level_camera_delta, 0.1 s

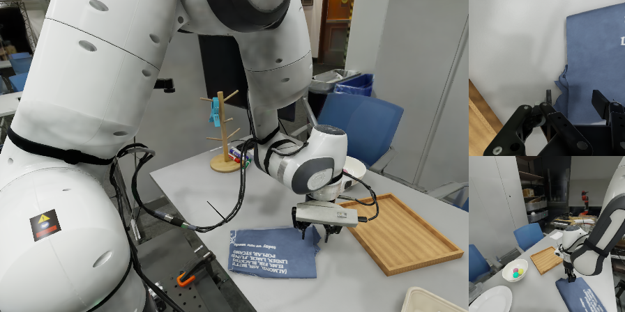R 196 587 519, -1 100 0, -97 -1 25, 59. Camera 631, -3 50 87, 100 7 0

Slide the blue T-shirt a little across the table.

R507500500500498499501
